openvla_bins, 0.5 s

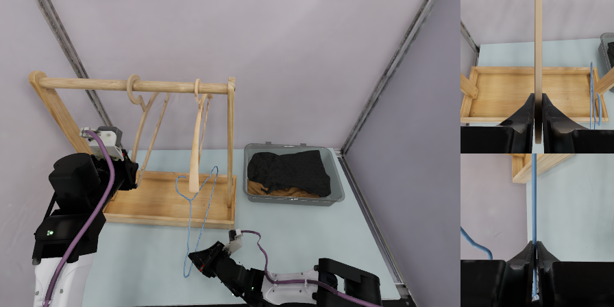R -120 334 736, -68 -32 66, 37 63 68, 4. L -261 30 599, 6 -54 84, 100 4 -5, 8. Camera 887, 1 -67 -74

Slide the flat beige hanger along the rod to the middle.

128 128 128 128 128 128 0 128 128 128 128 128 128 0
